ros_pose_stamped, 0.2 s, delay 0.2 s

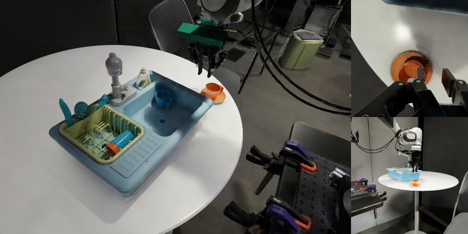R 538 -210 121, -8 -1 -100, 100 -1 -8, 28. Camera 338 432 524, 30 -66 -69, -87 -49 9
pose: {position: {x: 0.5383, y: -0.2096, z: 0.1212}, orientation: {x: -0.710, y: -0.703, z: 0.031, w: 0.025}}
gripper: {position: 0.0276}

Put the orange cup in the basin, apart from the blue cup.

pose: {position: {x: 0.5399, y: -0.2378, z: 0.1026}, orientation: {x: -0.702, y: -0.709, z: 0.046, w: 0.049}}
gripper: {position: 0.0277}
